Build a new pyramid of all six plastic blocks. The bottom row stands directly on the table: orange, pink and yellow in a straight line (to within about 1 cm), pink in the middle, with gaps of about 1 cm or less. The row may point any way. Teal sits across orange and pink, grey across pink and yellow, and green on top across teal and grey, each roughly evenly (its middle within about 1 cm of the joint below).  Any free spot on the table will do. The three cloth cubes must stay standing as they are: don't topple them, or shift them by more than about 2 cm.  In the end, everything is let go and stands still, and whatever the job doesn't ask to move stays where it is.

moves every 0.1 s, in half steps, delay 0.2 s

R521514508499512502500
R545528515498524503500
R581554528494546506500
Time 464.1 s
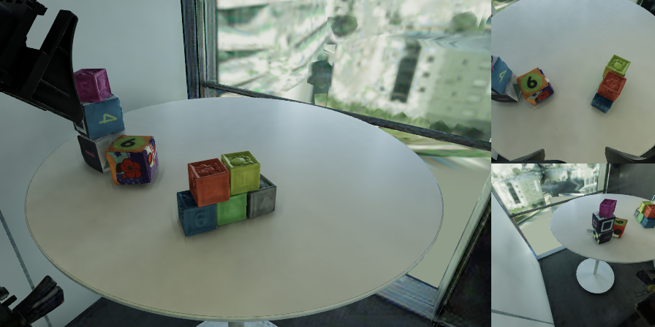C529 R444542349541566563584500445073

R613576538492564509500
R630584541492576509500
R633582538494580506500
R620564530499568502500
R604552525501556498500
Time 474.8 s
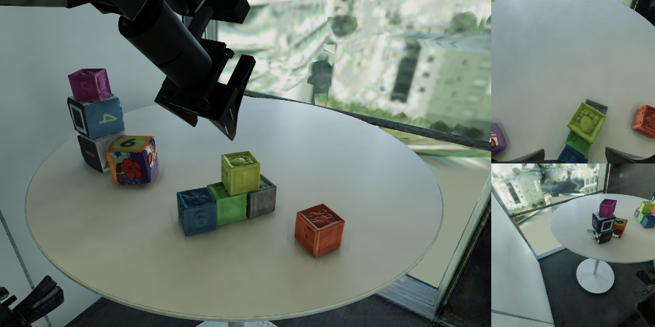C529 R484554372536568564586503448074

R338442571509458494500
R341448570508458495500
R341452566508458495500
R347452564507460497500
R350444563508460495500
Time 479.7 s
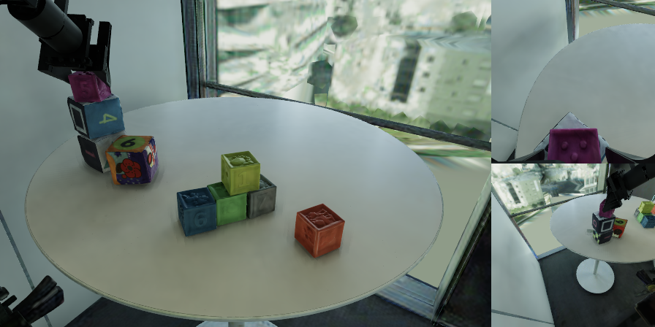C529 R422552417503560580600501496074

R500498500500500500473
R501498498500500500488
R501498498500500500489
R501496498500500500489
R502472489
R501448482
R529436452500510500490
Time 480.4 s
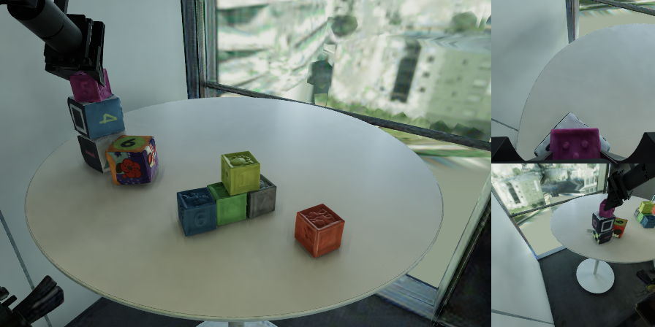C529 R422552416503561580600501496045

R560436424500518500490
R595472394497530501490
R626488375500540500490
R639502374504544498490
R636502391509544496490
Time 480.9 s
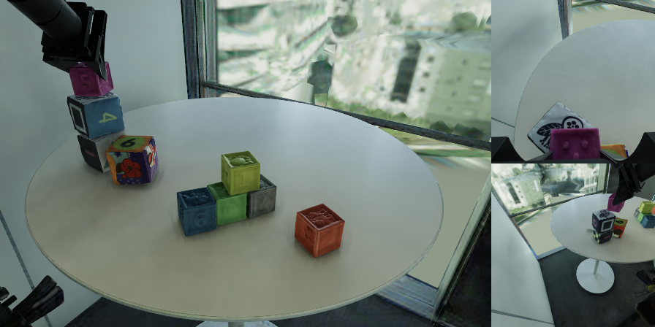C529 R432548403510564576599501486045

R630502405515542495490
R629500410516540493490
R629498410516540493490
R633496407517540491490
R631496406517540491490
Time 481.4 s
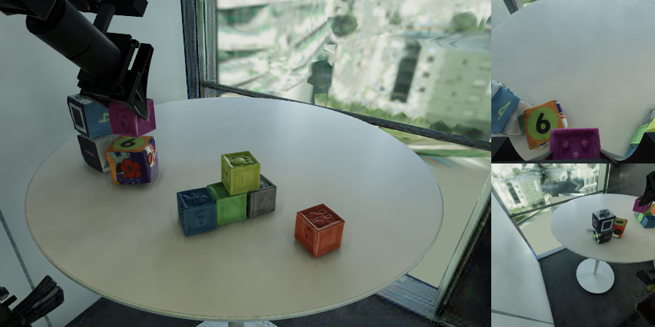C529 R458558380530567568591501459045

R628498404515540490490
R627498406513540489490
R627500406513538489490
R627508409513538489490
R632522409511540490490
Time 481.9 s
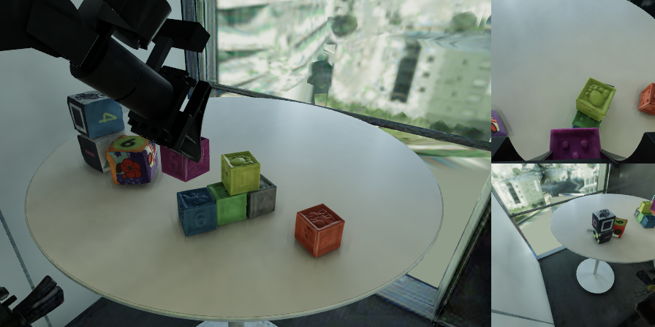C529 R484564359549565558576500435045

R630556427508540495490
R628586442505540496490
R609594470504536498490
R596584488506534494490
R576552506508524491490
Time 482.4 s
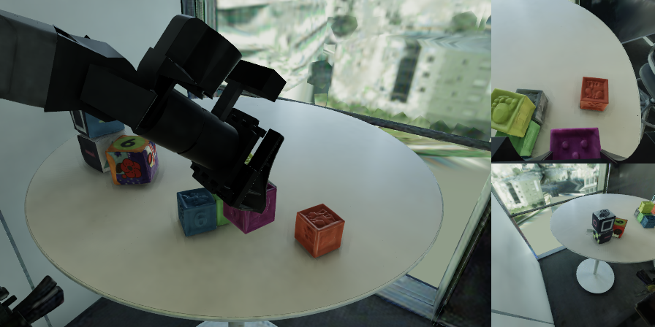C529 R508578343563565543557500418045

R566524514511516486490
R558498516512510484490
R553486516513506482490
R542498511509506489490
R531500507507504492490
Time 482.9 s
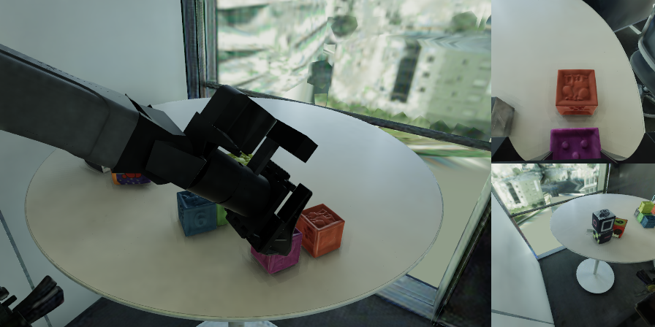C529 R516590344566565538550499414045

R525496506507504492490
R521496501506504494490
R516496500505504496490
R514496499505504496490
R513496498504504498490
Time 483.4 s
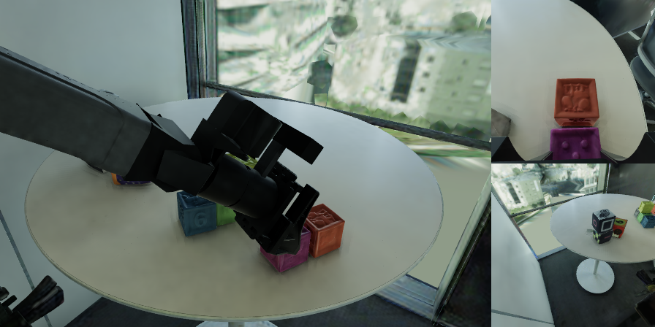C529 R519591346568562539550499413045

R514496497504504498490
R511496497
R509496501
R507496500
R505496499
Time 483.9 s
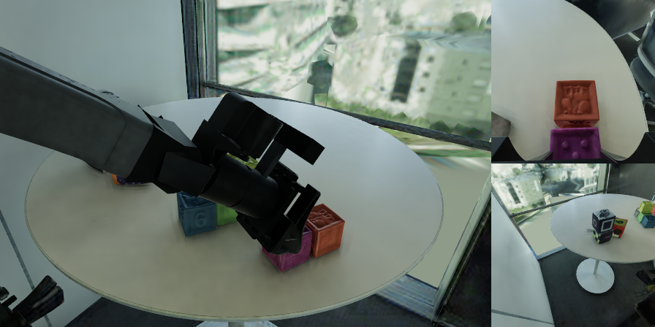C529 R519591346569561539550500413045

R504496498
R502496497
R501496498
R500496500
R499496502
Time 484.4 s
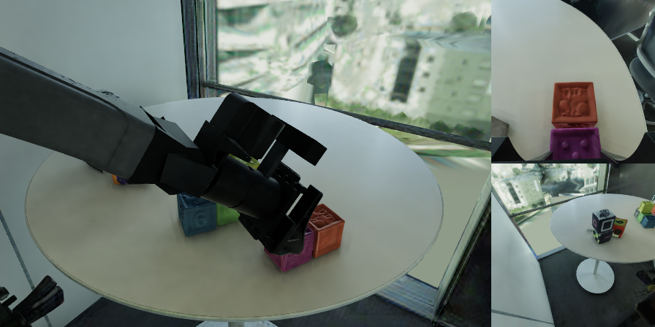C529 R520591346569561539549500413045

R499496502
R499496502
R499496502
R499496502
R499496502
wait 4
R501498503
R504500505
R502500504500500500530
R502506501500500500530
R498512499499500502522
R497514498
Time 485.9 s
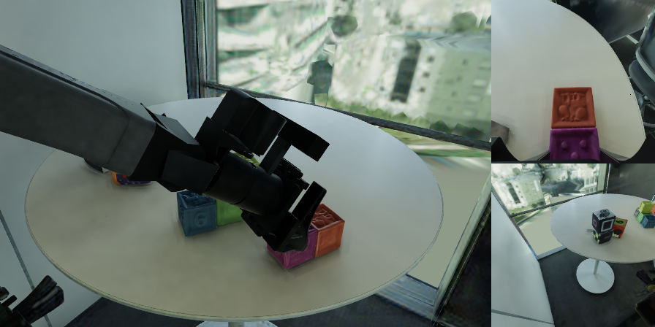C529 R521589346570560539549500413073

R482492491
R468468483
R440426471496504507500
R413386462497508510500
R392366489494512513500
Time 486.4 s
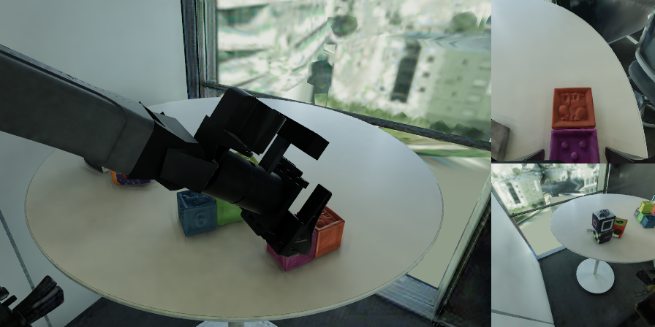C529 R519587345570561539549500413073

R374374520491514518500
R372426572489516526500
R375474602486518531500
R397520590483518532500
R422554567481520531500
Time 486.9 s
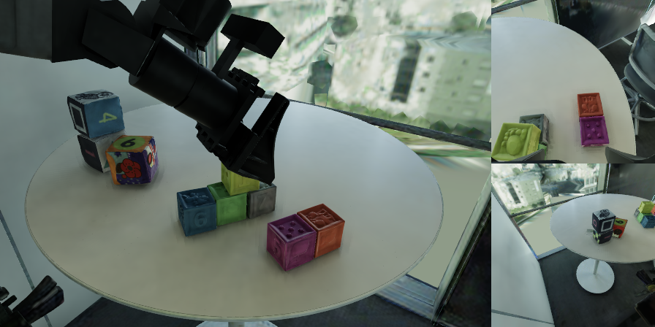C529 R502557356571560537544502410073

R447574534479518527500
R466566514480518521500
R481548505486512512500
R491534504490510508500
R489524503494504506500
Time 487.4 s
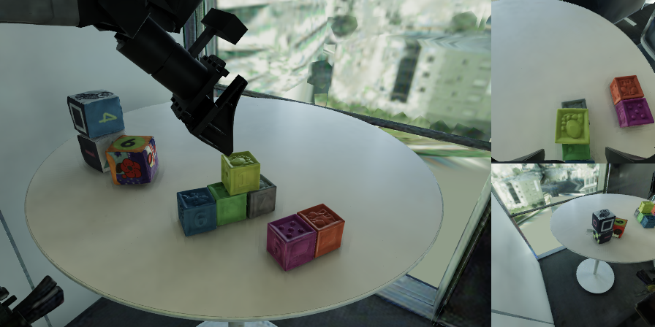C529 R493562370566570528538501408073

R489522503494502506500
R489522498494502506500
R489522498494502506500
R489522498494500506500
R488520500494500506500
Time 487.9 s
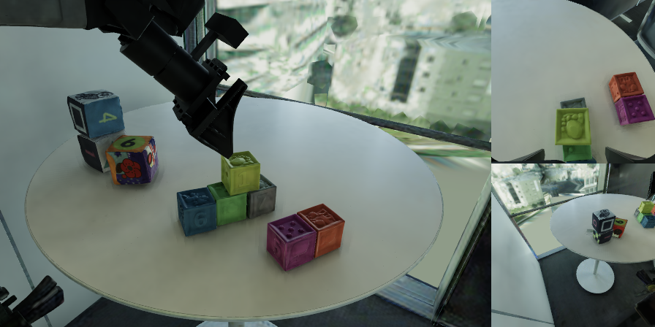C529 R493563370566570527536501407073

R488520500495500504500
R493514500
R496506500
R499506497
R500504496
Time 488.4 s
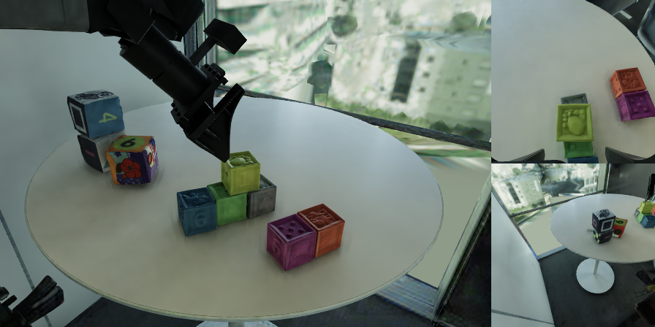C529 R491565370565572526537500407073

R500504496
R500504496
R499504497
R499504497
R499504497
R501502498
hold
R502494501
R502494501
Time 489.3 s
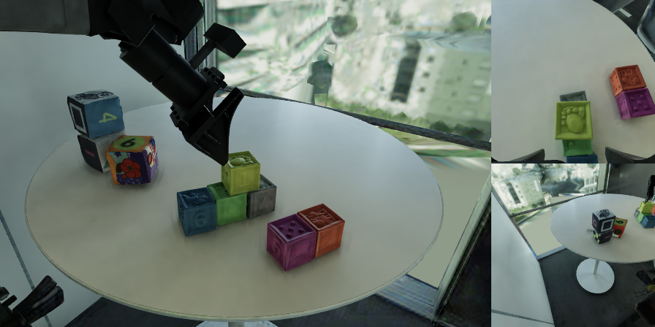C529 R491566370564573525536499407073

R502494501
R502494501
R502494501
R502494501
R502494501
R519514507
R534532513
R544546520501502498500
R550558521
R547546519
R541528518
R533506520505498496500
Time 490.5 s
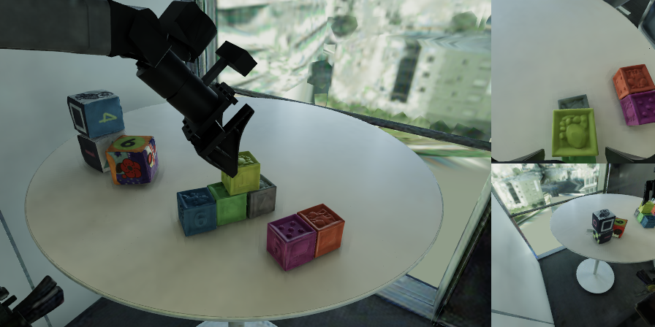C529 R496576372564574522535498406073

R527498521505496496500
R520496517505496496500
R513500513
R509504508
R508506507
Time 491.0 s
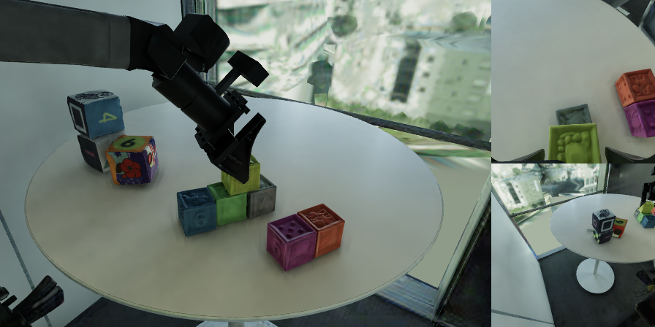C529 R500576373565572523534500406073

R509506505
R509506505
R506506506
R504504505
R501498505
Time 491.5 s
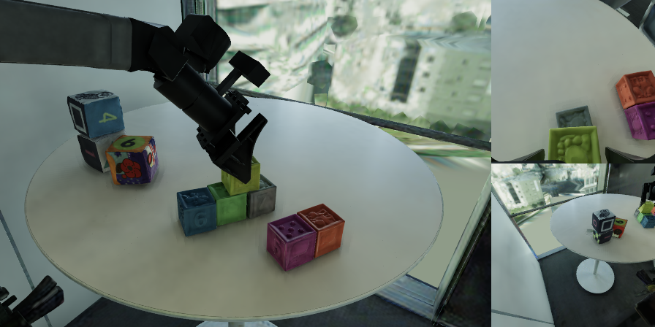C529 R500577373565572523534499406073

R500494504
R501494503
hold
hold
hold
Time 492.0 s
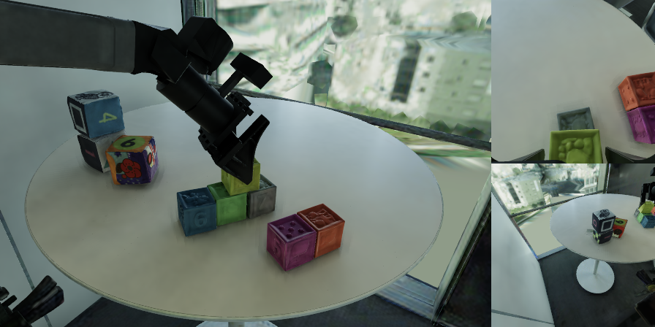C529 R501577374565572524535500406073

R500498500500500500460
R500496500500500500460
R498496499500500500474
R498498499500500500489
R498500499497500501489
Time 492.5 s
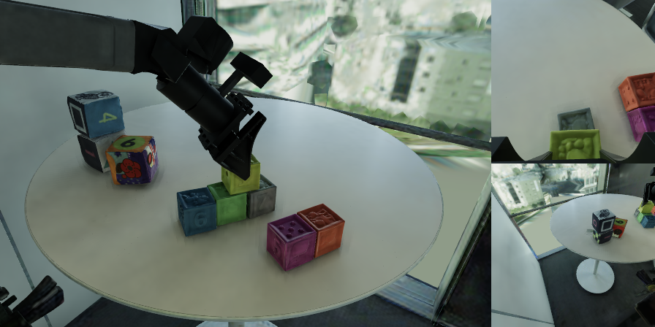C529 R501577374565572525536500407045

R498498499497500501489
R491476495
R482458491
R481450451497496501490
R484442411497492501490
R491462368499488502490
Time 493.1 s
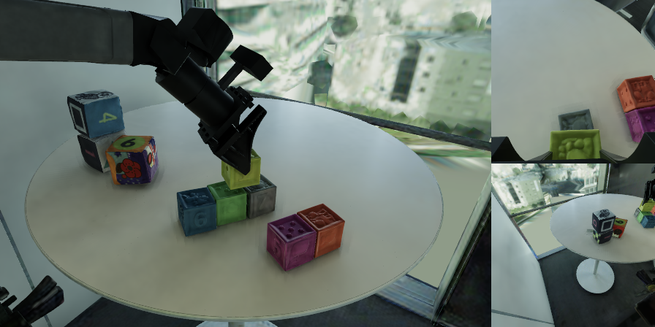C529 R500574374565572525536500407045

R513472347502486497490
R530502353506484494490
R536530375507480492490
R533552426508476491490
R530558462506476490490
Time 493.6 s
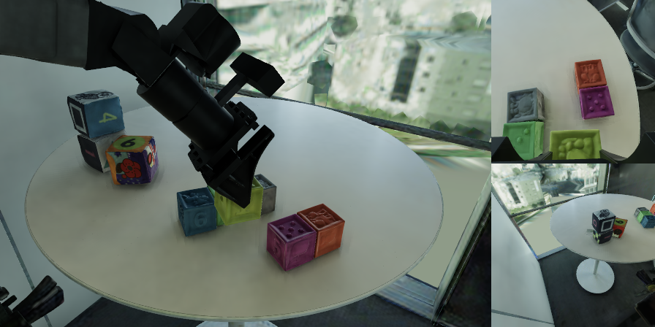C529 R501574345561576524538499408045

R524542503507478488490
R524530522510484487490
R523528523509490489490
R515538514503494495490
R506540509
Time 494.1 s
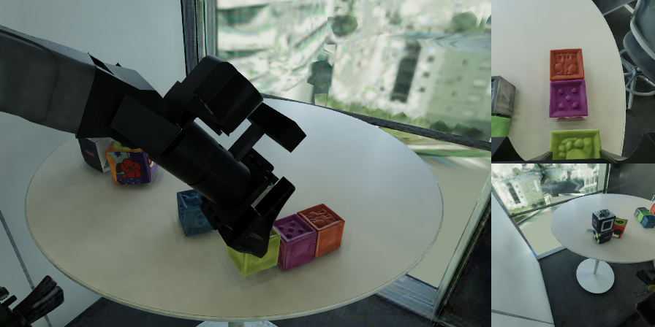C529 R506584337560573531546500411045

R501534505
R498524503
R496518502
R496516500
R494518499
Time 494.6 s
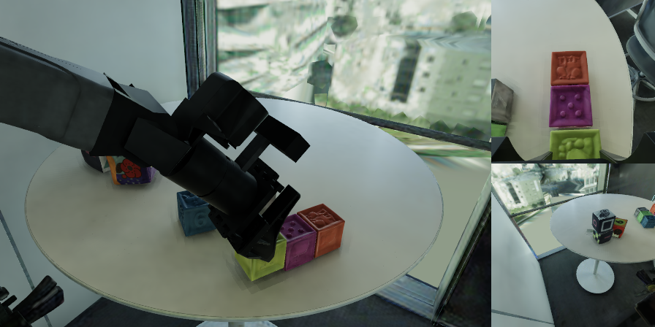C529 R509587338561572533547500412045

R494518499
R493518500
R494516499
R496512500
R498506499
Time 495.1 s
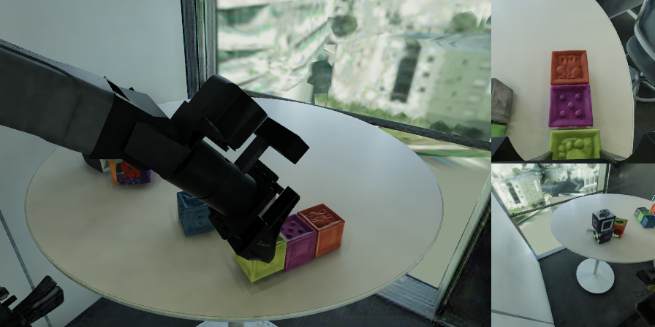C529 R508588338561572533548500412045

hold
hold
hold
hold
hold
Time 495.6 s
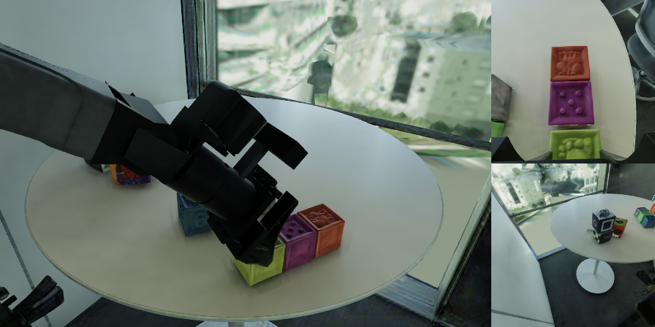C529 R508590338561572533548500412045

R501500505
R502502508
R502504508500500500530
R502500508501500498530
R505494508501500498523
R503494507
R487472499
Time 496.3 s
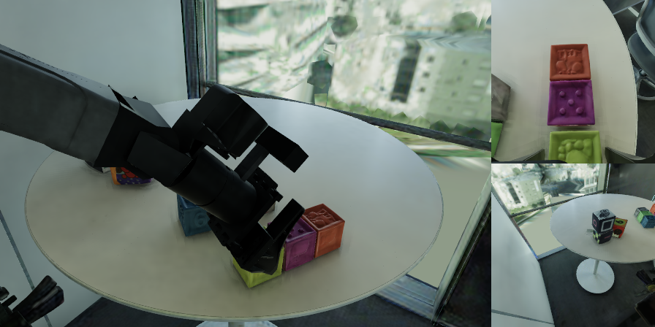C529 R508591338560573533548500412074

R473450491
R442408479500504500500
R414368472501506498500
R384362495502510497500
R363380522503516499500
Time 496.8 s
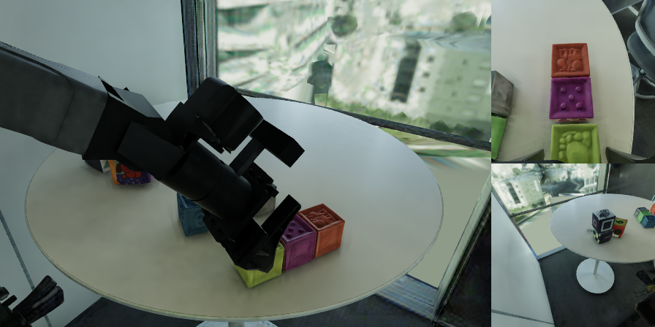C529 R503583337560573533548500412074

R359454560499520506500
R365520577496522511500
R394560564492526514500
R421564546491528511500
R460550527494526506500
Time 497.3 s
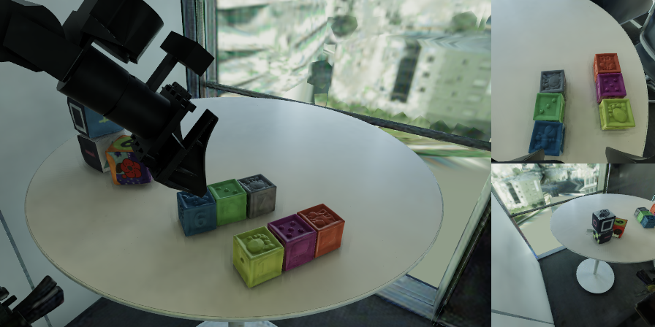C529 R478570353562570535548501412074

R479538515496524502500
R494528506497518501500
R501524503498514499500
R501514503501510498500
R502508501501508498500
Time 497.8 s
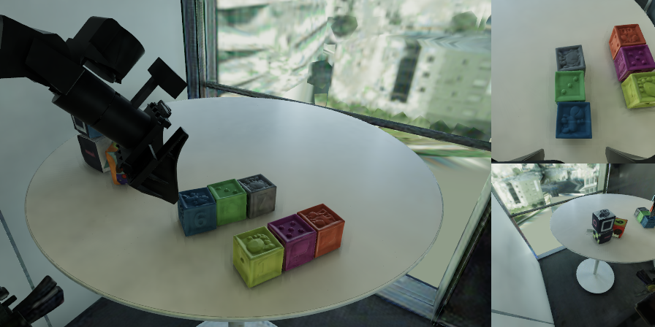C529 R472578359563573528541500409074

R501502498501508498500
R501500498501506498500
R499502497498506499500
R499502497498506499500
hold
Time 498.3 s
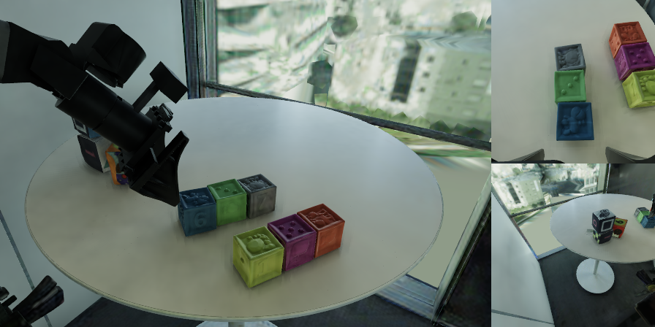C529 R473578359564572527539500408074

hold
hold
hold
hold
hold
